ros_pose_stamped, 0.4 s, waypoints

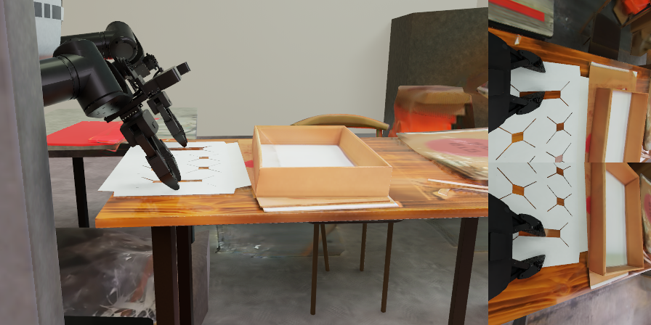R 294 87 13, 49 11 -86, 12 -99 -5, 50. L 241 489 13, 50 2 -87, 13 -99 5, 50. Camera 480 -831 292, -4 97 -25, 100 5 0
right_pose: {position: {x: 0.2944, y: 0.0869, z: 0.0128}, orientation: {x: -0.964, y: -0.050, z: -0.259, w: 0.042}}
right_gripper: {position: 0.0495}
left_pose: {position: {x: 0.2410, y: 0.4894, z: 0.0132}, orientation: {x: 0.964, y: 0.069, z: 0.257, w: 0.008}}
left_gripper: {position: 0.0501}

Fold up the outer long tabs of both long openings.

right_pose: {position: {x: 0.2941, y: 0.0911, z: 0.0170}, orientation: {x: -0.961, y: -0.030, z: -0.253, w: 0.111}}
right_gripper: {position: 0.0440}
left_pose: {position: {x: 0.2442, y: 0.4829, z: 0.0205}, orientation: {x: 0.958, y: 0.087, z: 0.262, w: 0.081}}
left_gripper: {position: 0.0436}
